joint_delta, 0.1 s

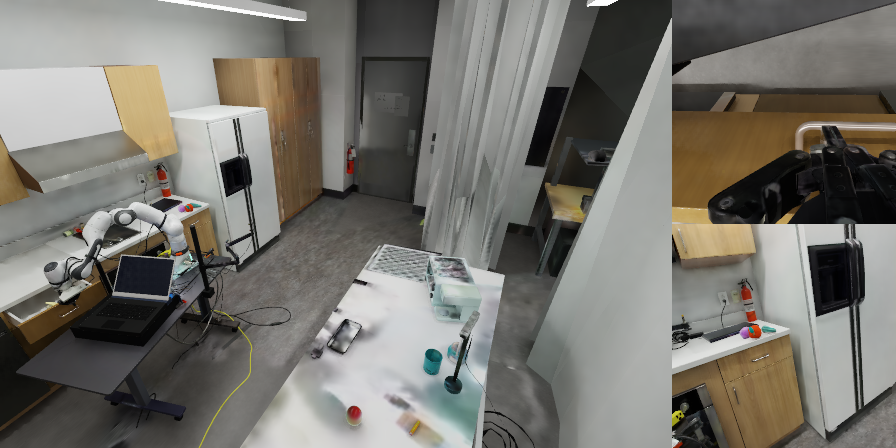R joints 138 46 17 -88 -30 126 94, 366 590 135, 16 -14 -98, 26 96 -9, 0. Camera -1600 1720 1543, 19 -86 -48, -98 -21 0

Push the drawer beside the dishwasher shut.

R497530488526490520490500
